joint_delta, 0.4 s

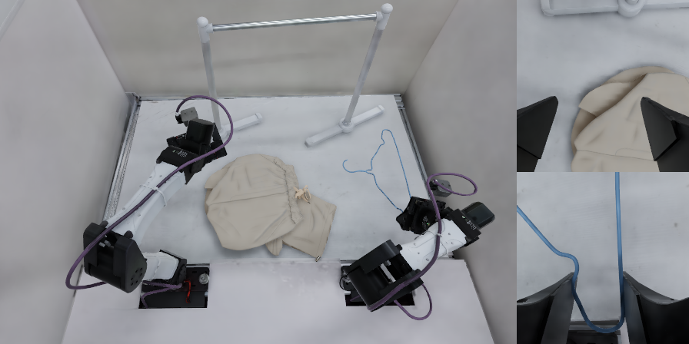R joints -63 51 35 -54 -40 -45, 153 -404 99, 69 6 -73, -11 -98 -18, 47. L joints -23 75 64 -35 -25 -34, 343 221 190, 73 15 -66, 31 -94 13, 87. Camera -161 47 956, 49 0 -87, -1 -100 -1

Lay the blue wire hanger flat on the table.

R474486382696519487488
